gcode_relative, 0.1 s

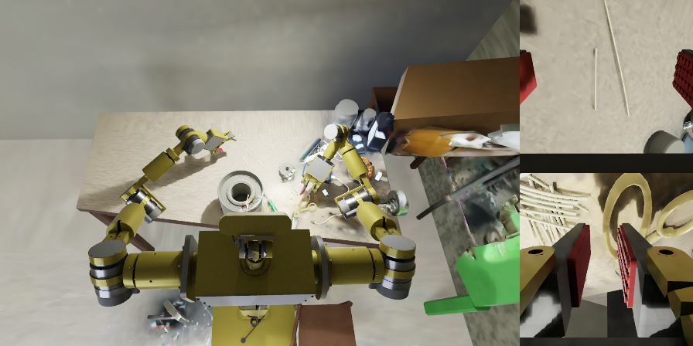R 421 -248 47, -45 39 -80, -65 -76 0, 18. L 654 115 122, 37 -43 -82, 37 -74 56, 82. Camera -164 9 1372, 47 -3 -88, -3 -100 2

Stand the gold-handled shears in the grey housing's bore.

T1 G91 G1 X-2.3 Y2.0 Z-4.4 A0.0 B0.0 C0.0 S19.2
T2 G91 G1 X0.0 Y0.0 Z0.0 A0.0 B0.0 C0.0 S82.6
